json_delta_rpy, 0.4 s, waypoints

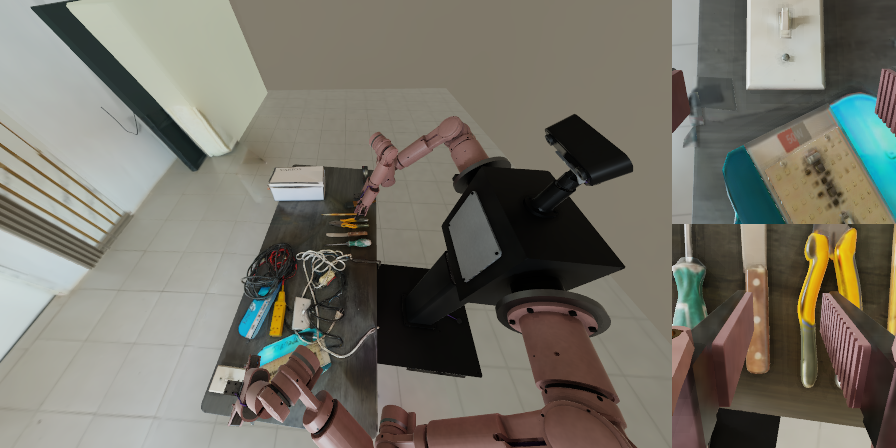R 365 -243 130, 27 4 -96, 14 -99 0, 32. L 654 420 126, 50 0 -86, 0 -100 0, 80. Camera 390 376 865, 7 -60 -80, -99 -12 0

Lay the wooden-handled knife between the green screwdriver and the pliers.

{"right": {"position": {"x": -1.3, "y": -2.9, "z": 6.7}, "rotation": {"roll": 0.1, "pitch": 0.0, "yaw": 0.2}, "grip": 0.42}, "left": {"rotation": {"roll": 0.0, "pitch": 0.0, "yaw": -0.1}, "grip": 1.00}}
